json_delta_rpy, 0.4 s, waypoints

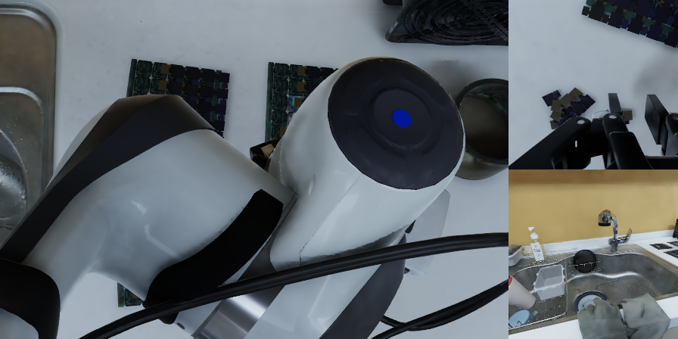R 549 -314 49, 0 1 -100, 93 37 0, 25. Camera 453 -208 699, 23 -13 -97, -3 -99 12

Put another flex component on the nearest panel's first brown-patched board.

{"arm": {"position": {"x": 11.8, "y": -61.7, "z": -15.0}, "rotation": {"roll": -0.6, "pitch": 0.2, "yaw": 12.6}}}
